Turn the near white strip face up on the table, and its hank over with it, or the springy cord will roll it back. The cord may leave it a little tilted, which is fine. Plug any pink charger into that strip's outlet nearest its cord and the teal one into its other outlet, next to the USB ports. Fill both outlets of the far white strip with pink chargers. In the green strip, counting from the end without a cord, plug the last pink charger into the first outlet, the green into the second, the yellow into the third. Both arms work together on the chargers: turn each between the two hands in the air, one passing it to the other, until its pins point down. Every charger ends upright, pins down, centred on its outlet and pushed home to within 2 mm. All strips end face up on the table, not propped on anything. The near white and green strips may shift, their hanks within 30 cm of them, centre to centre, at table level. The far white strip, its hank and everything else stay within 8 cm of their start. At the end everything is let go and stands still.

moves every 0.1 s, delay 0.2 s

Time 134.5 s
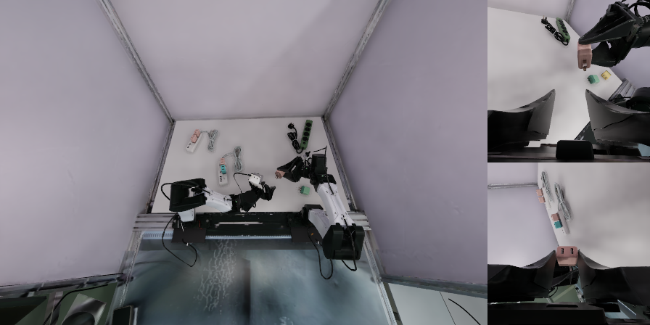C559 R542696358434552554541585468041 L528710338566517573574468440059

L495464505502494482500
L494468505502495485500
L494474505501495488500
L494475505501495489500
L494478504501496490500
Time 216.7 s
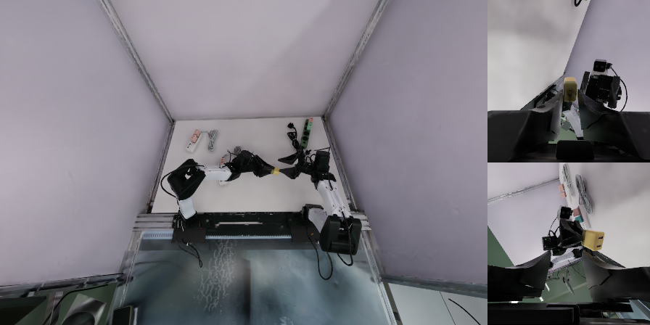C559 R541686362421531553510592462062 L532702360588538529529410531026

R500492501503499503500 L492459526506480483490
R501497501 L496466520506486487490
L498471515506490489490
L498474513505491491490
L498476512505492491490
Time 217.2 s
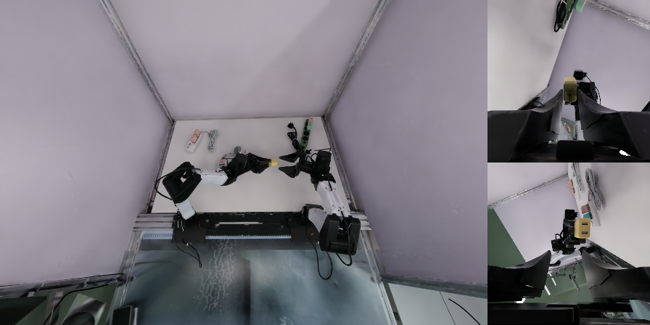C559 R541683362419524553503593462062 L528694366583526550510406533026

L498479510504493493490
L499482508504495494490
L499487505503496496490
L500492503502498498490
L500497501
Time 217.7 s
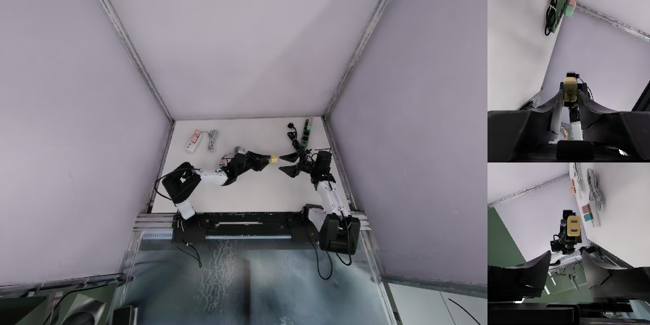C559 R541682363419523553503593463062 L528690369581519556502405530026

hold
hold
hold
hold
hold
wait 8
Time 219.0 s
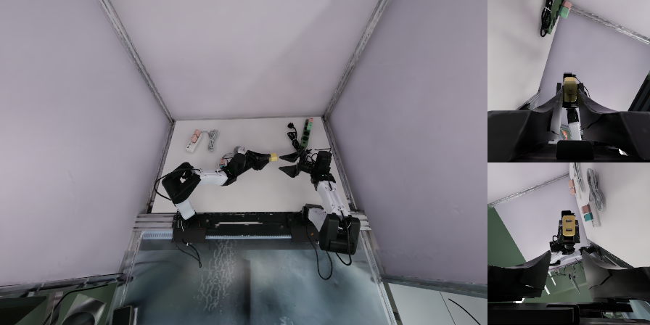C559 R541682363419523553503593463062 L528688370580517557500404529026

hold
hold
R499503504
R498505507500500501500
R496508515
R493508522
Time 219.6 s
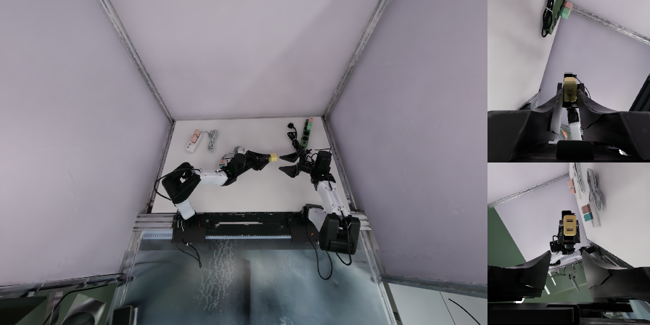C559 R541683363419523553503593463062 L528689370580518557500404530026

R491506527503500500500
R490502526505500500500
R491496524506501500500
R494490518508501500500
R494488516507501500500
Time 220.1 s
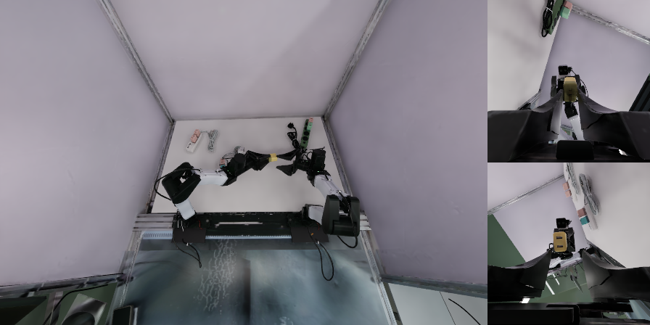C559 R539690369418526551502591458062 L528689370580518557500404530026

R493487515507501500500
R491488515506501500500
R491488515506501500500
R494486514506501500500
R494485514506501500500
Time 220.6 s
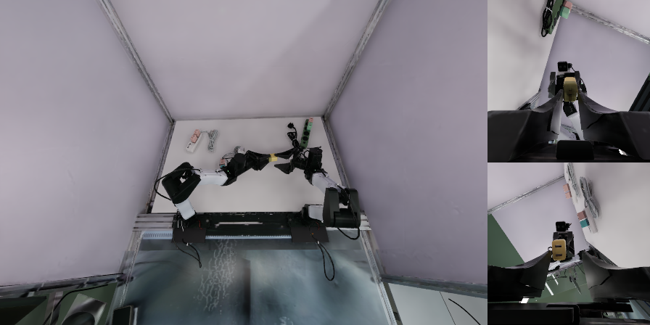C559 R537692372418525551503591459062 L528688370580518557500404529026

R492486514506501501500
R492486513506501501500
R494486511505501501500
R497485510505502500500
R498485509505501500500
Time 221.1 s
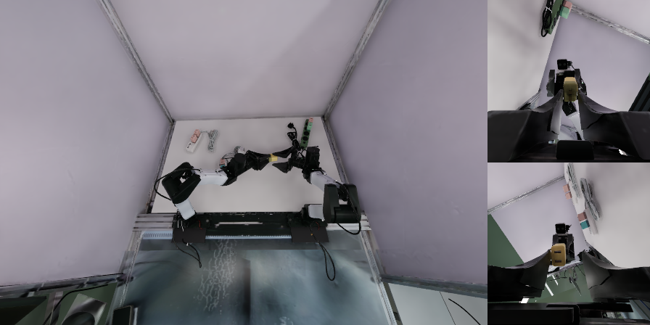C559 R535693374418525551503591459062 L528688370580518557500404529026

R498485508506501500500
R498485508505501501500
R498487506505501501500
R498490504503500500500
R499494502
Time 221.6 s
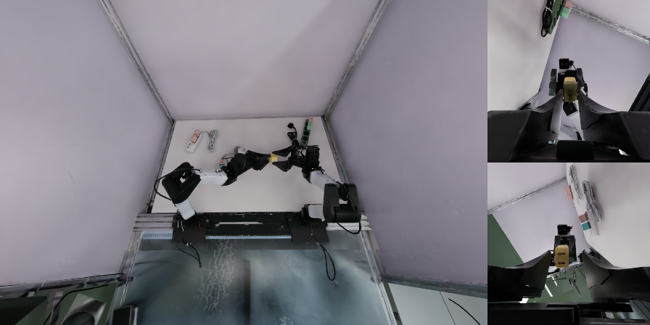C559 R535691376418524552502592461062 L528688370580518557500404529026

R500497501
hold
R500503498
R500503498
R500502498
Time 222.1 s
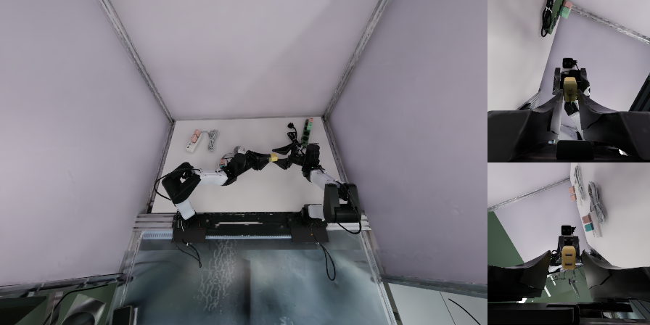C559 R534688377418522553502593464062 L528688370580518557500404529026

R500502498
R500502498
hold
hold
hold
R500501499501500500460
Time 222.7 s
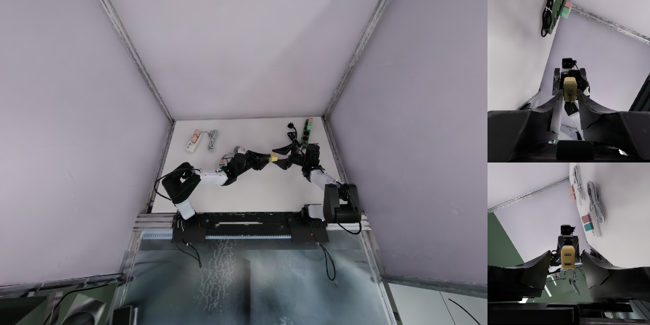C559 R534688377418523553502593463062 L528688370580518557500404529026

R500501499501500500460
R500501499501500500460
R500501499501500500484
R500501499501500500485
R500501499501500500485
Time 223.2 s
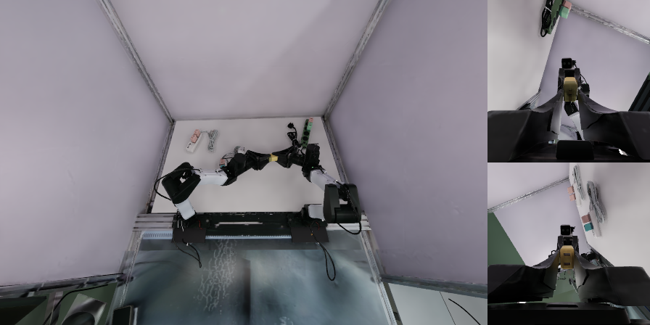C559 R534688377418523553502593463026 L528688370580517557500404529026

L500501500500500500523
L500501500500500500523
L500501500500500500520
hold
R500498501
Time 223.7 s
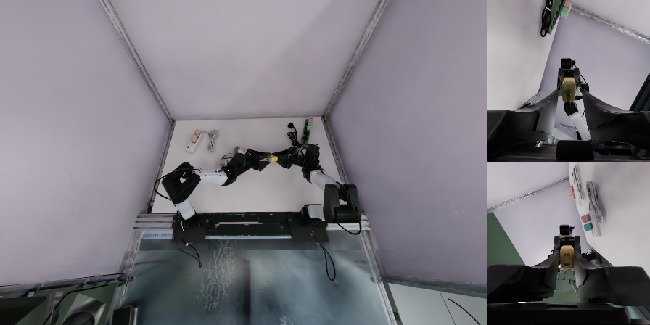C559 R534689376418523553502593463026 L528688370580517557500404529047

R500498501
hold
L496500496
L491500493
L482498486
L474500480
R505499515502503496490 L463502478
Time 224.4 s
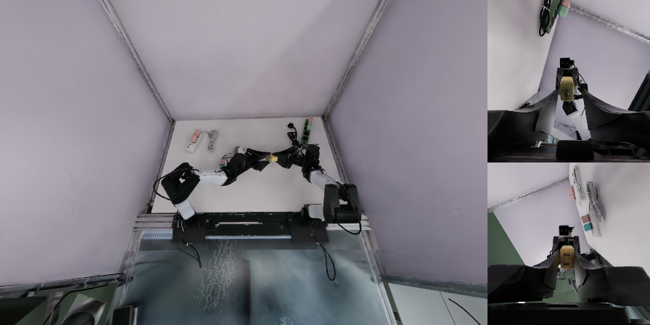C559 R534689376418523553502593463026 L527686369580516557499404528048

R509499528505506492490 L456502481
R518500550508511484490 L448505487497500503500
R525503564509515478490 L441510494496500505500
R537510575508518471490 L447517498495500506500
R545516579507519466490 L457524495494501507500
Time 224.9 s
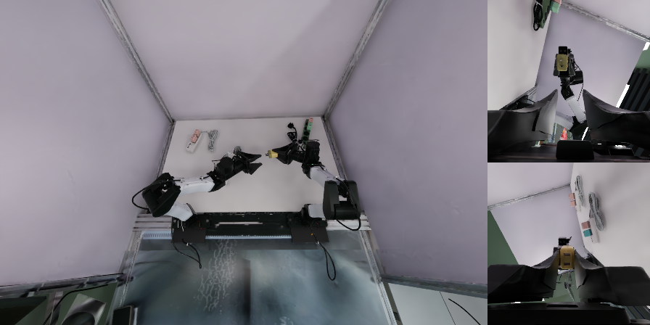C559 R535687384422524558508595471026 L513678362581510558494403525048

R554522578505519461490 L478529493493503508500
R559527574503518458490 L490533493493503508500
R566530566500516455490 L497531495493502508500
R571532561497515452490 L497530497494501507500
R578533553494513450490 L497528499494500507500
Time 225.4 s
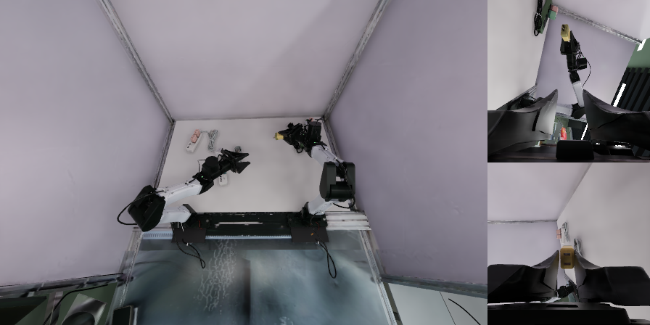C559 R549687414448540576540589480026 L501676362581509558494403524048

R583533546491512448490 L497527499494500506500
R587533535487509447490 L497524500495500506500
R589532527483508446490 L498517501496500504500
R586530517480506449490 L499510502498500502500
R583529509478505452490 L500506501
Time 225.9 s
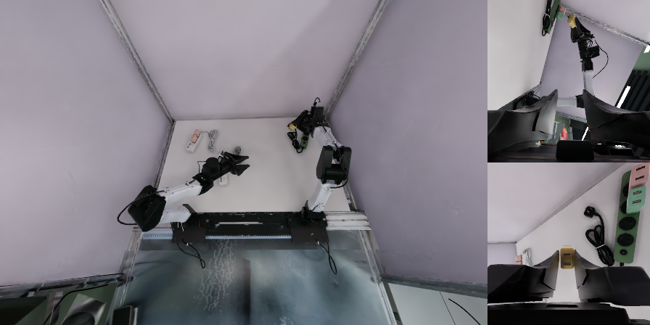C559 R573694437488559580579554472026 L500681361581515557498404528048

R566530502480504464490 L500503500
R551531499484503475490
R534527496488503485490 L501496501
R523522498492502492490 L501496501
R516512499495503495490 L501496501
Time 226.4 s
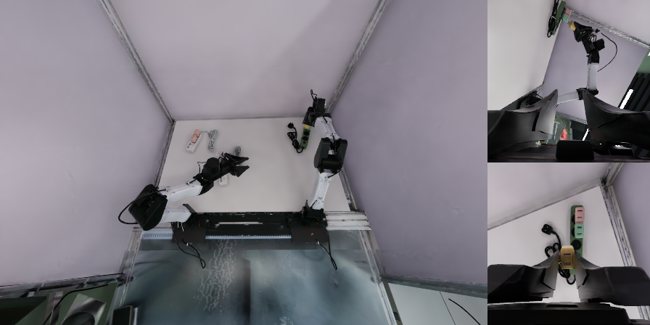C559 R594703445519569570593509465026 L500684361581518556500405530048

R512506499497503497490 L500495501
R511503498498503497490 L500495501
R510503498498503498490 L500495501
R510503498498503498490 L500496500
R510503498498504498490 L500497500
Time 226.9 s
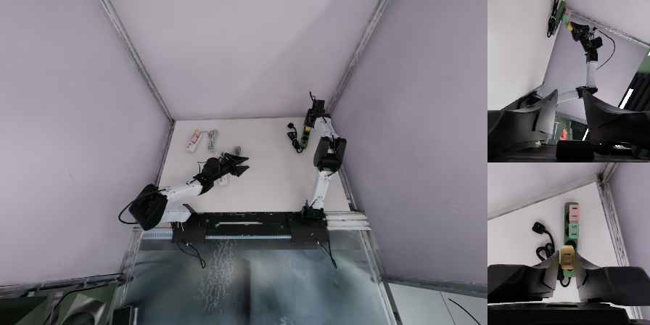C559 R597707445522571567594504466026 L500684361581518556500404530048

R509503498498503499490 L500498500
R507504497498502499490 L500498500
R503504497
R500503498
R498502499
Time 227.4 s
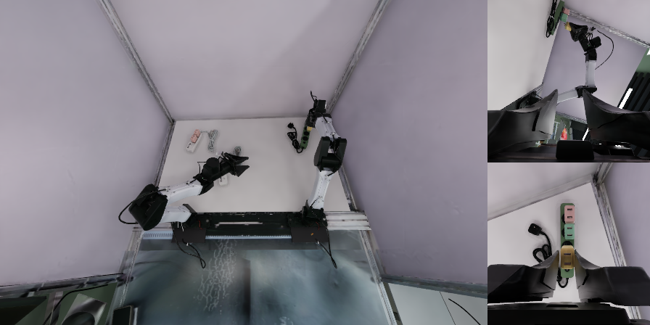C559 R599707445524571566593502463026 L500683361581517557500404529048

R498501500
R498501500
R498501500
R498501500
R498501500
hold
R498501500
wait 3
R500503501
R501506501499501500490
R502510502
R502512503
R503510503
R503507504
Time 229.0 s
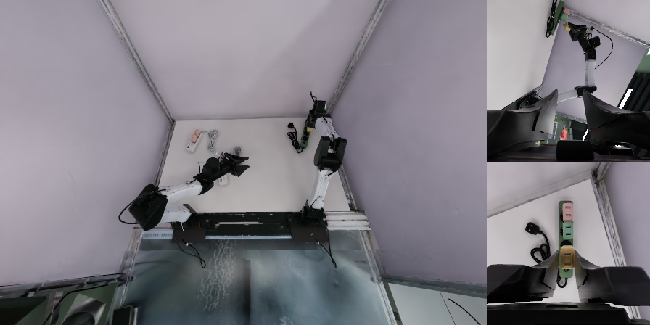C559 R600710444525572564593501463026 L500683361581517557500404529048

R503506505
R503507506
R503509506
R503510505
R503507504
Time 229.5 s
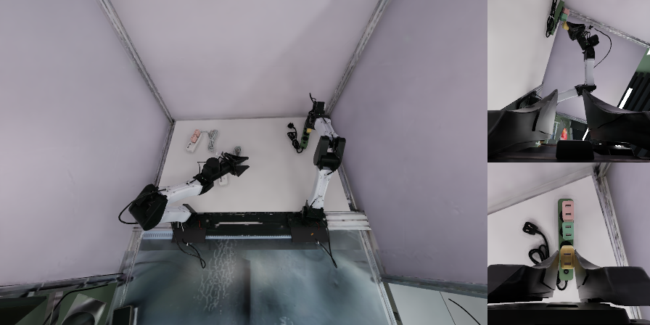C559 R600713445525573564593501463026 L500683361581517557500404529048

R503504503
R503502502
R503501502
R503501502
R503501501
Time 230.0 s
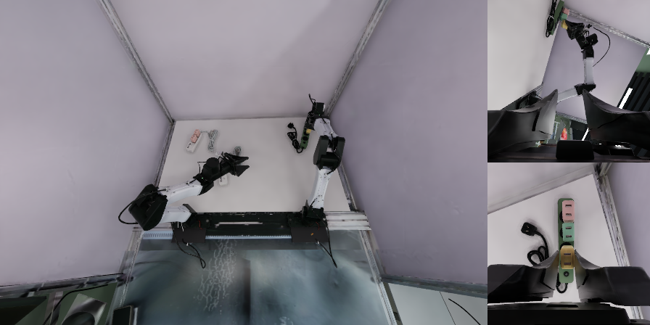C559 R600714446525573564593501463026 L500683361581517557500404529048

R502501500
R502502500
R502501500
R502499500
R502499500
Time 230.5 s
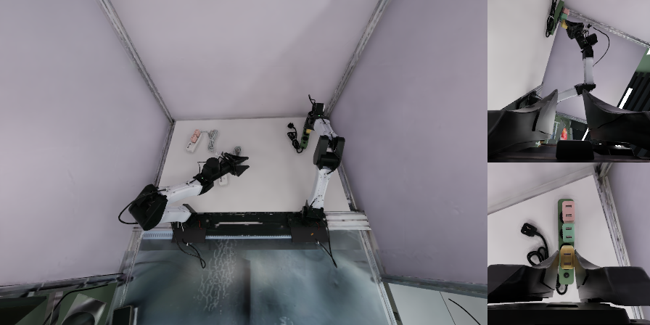C559 R600715446525572565593501463026 L500683361581517557500404529048

hold
hold
hold
hold
hold
hold
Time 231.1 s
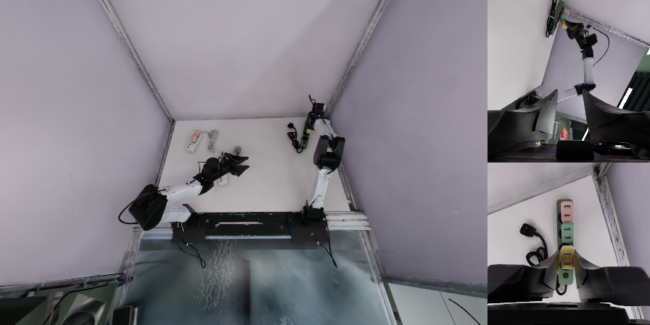C559 R601715446525572564593501462026 L500683361581517557500404529048

R500500500
R500501500
R501503500
R501505500
R501508500
R501511500
R500513499
R500513499
R500510499
R500508500
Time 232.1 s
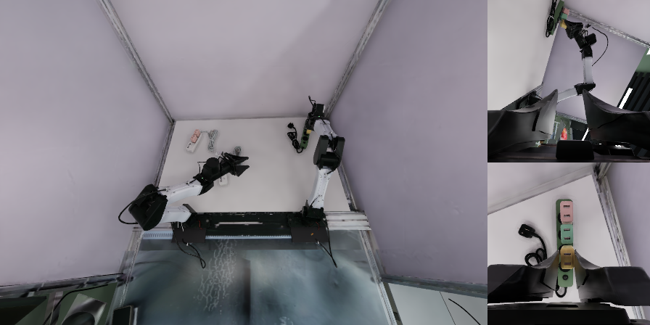C559 R601717446526572565593501462026 L500683361581517557500404529048

R500507499
R499506498
R499505498
R499505498
R499503498
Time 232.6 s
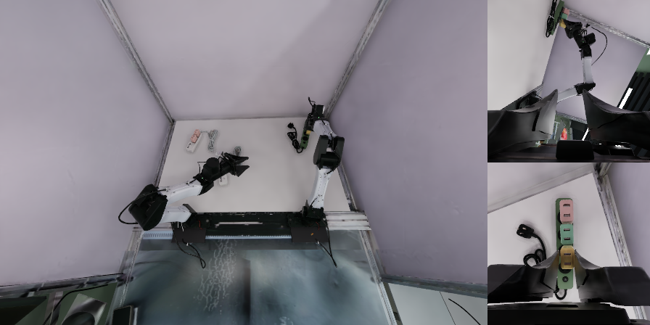C559 R601718447526572565593501462026 L500683361581517557500404529048

R500503498
R500502498
R500502498
R499501498
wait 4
R499508496498500501490
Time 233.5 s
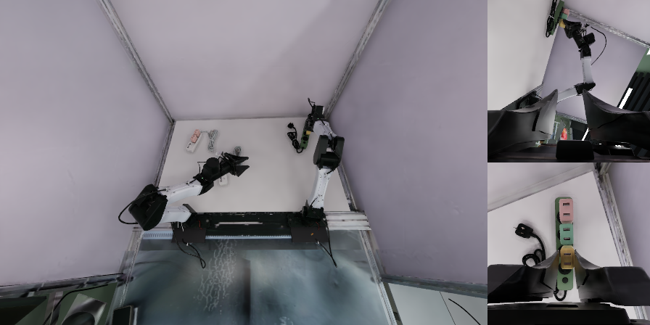C559 R601719446526572565593501462026 L500683361581517557500404529048

R498515493496500501490
R497519491496500501490
R497524488495500501490
R496529484493500501490
R496534482492500502490
R495539479490500502490
R494544477488500502490
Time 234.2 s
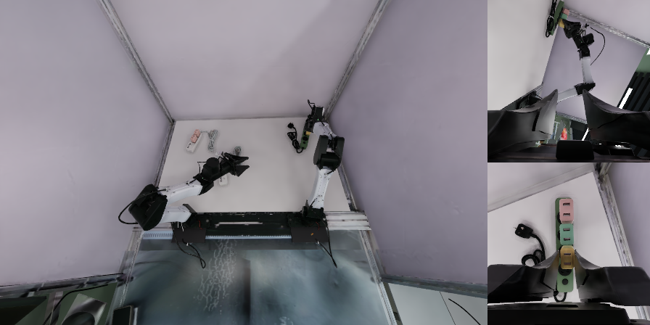C559 R601720446526570567593502462026 L500683361581517557500404529048

R494546475487500502490
R494549475484500503490
R494551474482499503490
R494550474480499504490
R494552473478499504490
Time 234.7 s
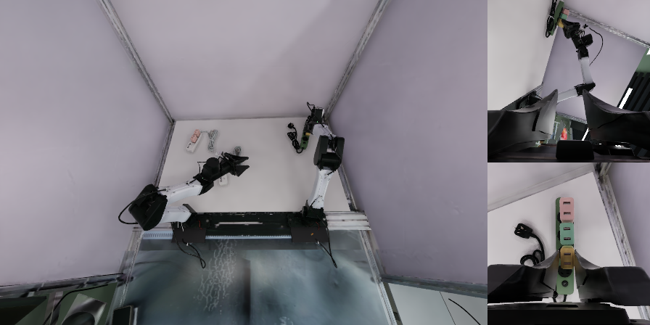C559 R601721446526568568593502462026 L500683361581517557500404529048

R493554471478500504490
R493556469479500504490
R493559467480500504490
R492561465480499504490
R492563463480499504490
